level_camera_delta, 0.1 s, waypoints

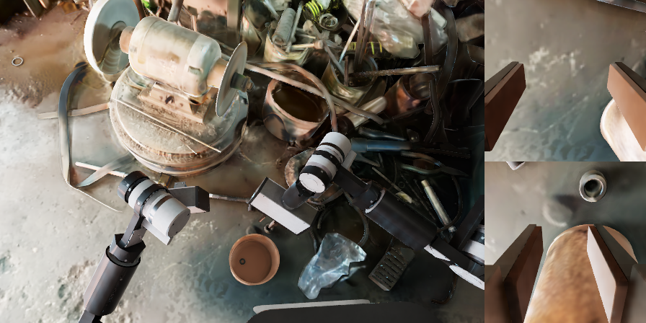R 107 843 173, -18 98 -7, 84 12 -52, 25. L -87 817 196, 24 97 10, 97 -25 4, 48. Camera 950, 5 93 38, 100 -5 0

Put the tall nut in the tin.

R511530499493528494498 L500500500500500500499
